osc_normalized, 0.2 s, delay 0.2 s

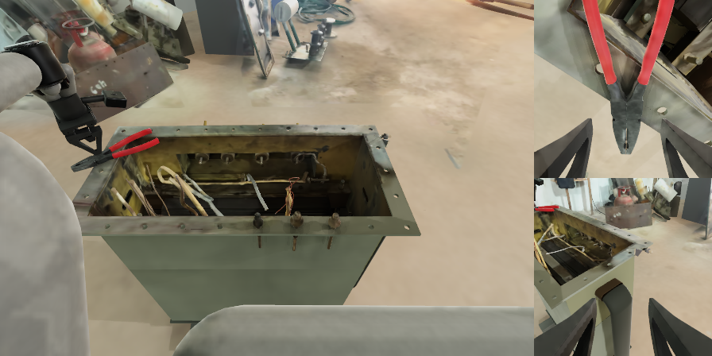R 370 -440 782, 69 71 -17, 72 -70 -1, 41. L 560 480 687, 7 1 -100, -80 -60 -6, 54. Base. Camera 63 59 1086, 70 0 -72, 1 -100 0

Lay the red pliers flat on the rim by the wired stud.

[0.001, 0.000, 0.002, 0.000, 0.000, 0.000, 0.06, 0.005, -0.007, -0.052, -0.001, 0.007, 0.000, -0.24, 0.000, 0.000, 0.000]
